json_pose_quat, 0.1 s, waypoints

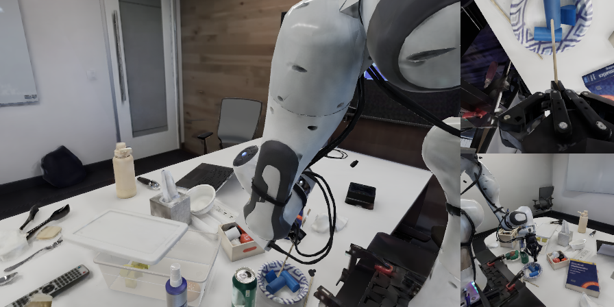R 354 -63 154, -21 -49 -85, 94 -34 -5, 5. Camera 89 543 646, 62 -71 -34, -75 -67 3
{"arm": {"position": [0.354, -0.063, 0.154], "rotation": [0.141, 0.782, 0.559, -0.238], "gripper": 0.005}}

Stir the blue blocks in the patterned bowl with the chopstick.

{"arm": {"position": [0.372, -0.053, 0.168], "rotation": [0.191, 0.777, 0.526, -0.289], "gripper": 0.000}}
